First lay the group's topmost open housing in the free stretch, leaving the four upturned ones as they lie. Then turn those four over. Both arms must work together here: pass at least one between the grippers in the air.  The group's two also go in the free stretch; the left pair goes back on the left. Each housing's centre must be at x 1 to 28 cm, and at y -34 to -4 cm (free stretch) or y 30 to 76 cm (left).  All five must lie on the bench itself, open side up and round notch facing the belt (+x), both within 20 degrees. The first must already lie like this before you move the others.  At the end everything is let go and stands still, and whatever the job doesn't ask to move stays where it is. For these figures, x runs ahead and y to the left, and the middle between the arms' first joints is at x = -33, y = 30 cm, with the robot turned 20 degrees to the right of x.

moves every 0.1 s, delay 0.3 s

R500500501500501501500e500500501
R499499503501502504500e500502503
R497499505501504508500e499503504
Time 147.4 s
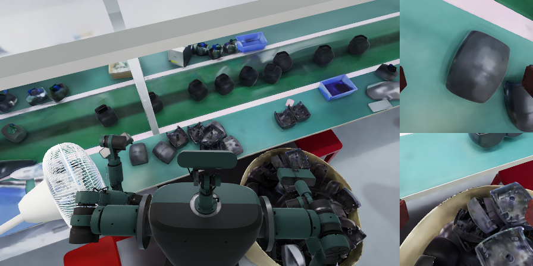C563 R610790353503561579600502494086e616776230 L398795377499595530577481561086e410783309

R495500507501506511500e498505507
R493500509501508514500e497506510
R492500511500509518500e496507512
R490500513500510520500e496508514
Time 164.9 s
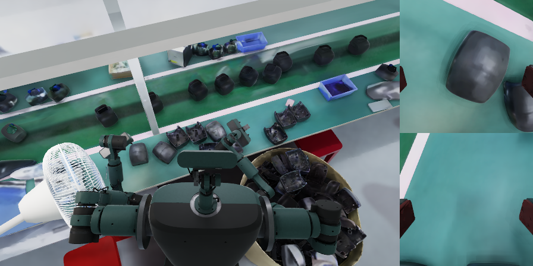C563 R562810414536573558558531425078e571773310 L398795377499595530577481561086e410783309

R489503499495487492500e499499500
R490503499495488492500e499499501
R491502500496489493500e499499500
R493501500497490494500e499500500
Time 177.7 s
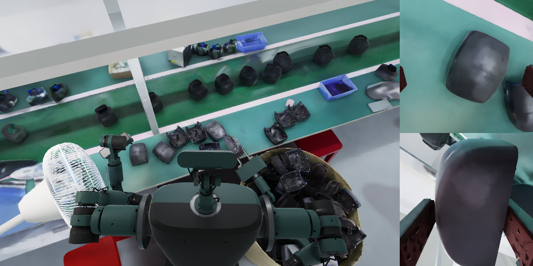C563 R554811379452501588422544456044e613785250 L398795377499595530577481561086e410783309

R500499500475500543490
R500500500475500544490
R500500500475500544490
R501500500475500543490
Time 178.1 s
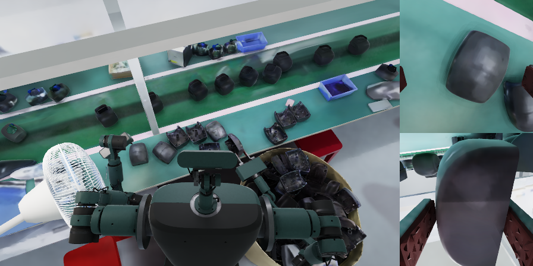C563 R554811379452501588416469454044e619784253 L398795377499595530577481561086e410783309

R501499500475500543490
R500499501476500543490
R500499501476500543490
R501499500486500524490
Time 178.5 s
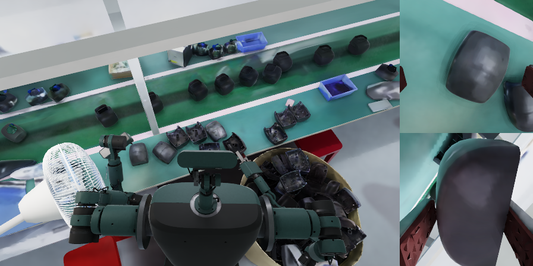C563 R554811378452501587459411479044e625783257 L398795377499595530577481561086e410783309

R501499500497500505490
hold
hold
hold
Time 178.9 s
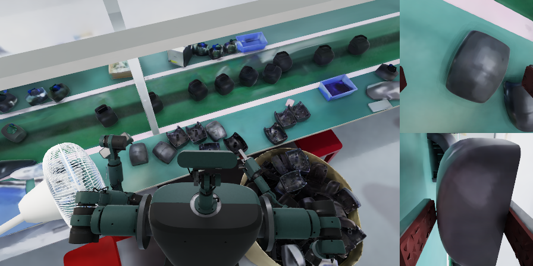C563 R554810379452501587496400499044e630781260 L398795377499595530577481561086e410783309

hold
R533510510498506500490e509496500
R596524525494518501490e524489497
R612524525494520502490e527487496
R559510511498510501490e514493498
R512501502
hold
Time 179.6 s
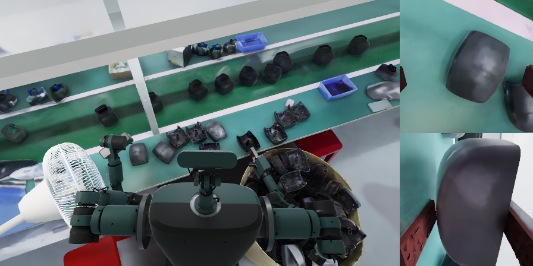C563 R585817386469506595498400505044e635780260 L398795377499595530577481561086e410783309

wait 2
R500506500
R500512500
R500510500
R499504500500500500518
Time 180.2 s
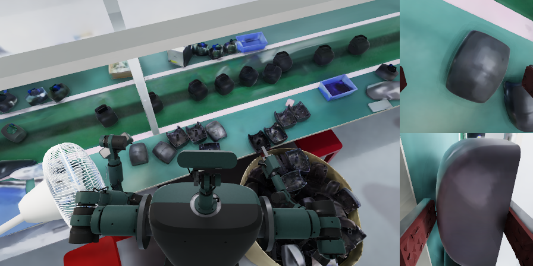C563 R587819386471506595498400505044e637778260 L398795377499595530577481561086e410783309

R500501500500500500518
R500501500500500500514
hold
hold
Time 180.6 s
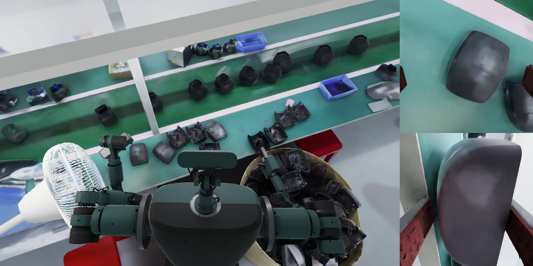C563 R587821386471505595498400505062e637778261 L398795377499595530577481561086e410783309

hold
R501499494
R503499489
R505500487
R505500488
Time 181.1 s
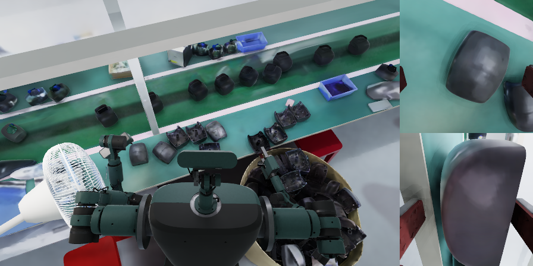C563 R587821385471505595499400505062e637778260 L398795377499595530577481561086e410783309

R503496490
R503491491
R503490492
R502490494
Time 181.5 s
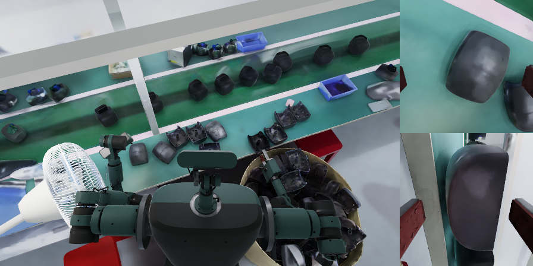C563 R588820380471505595499400505062e639777256 L398795377499595530577481561086e410783309

R501488497
R501486498
R501486498
R501492499
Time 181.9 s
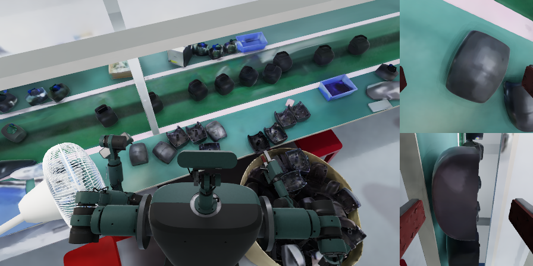C563 R589815378471505595499400505062e641775253 L398795377499595530577481561086e410783309

R501492499
R501488498
R501486498
R501487498
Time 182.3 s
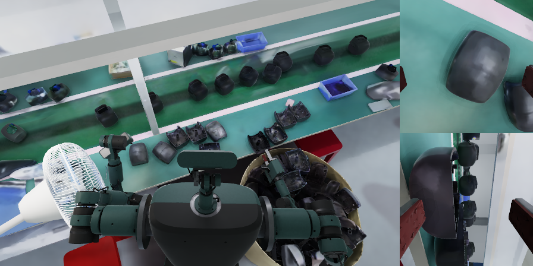C563 R589811377471505595499400505062e641774250 L398795377499595530577481561086e410783309

R501492499
R500498499
hold
hold
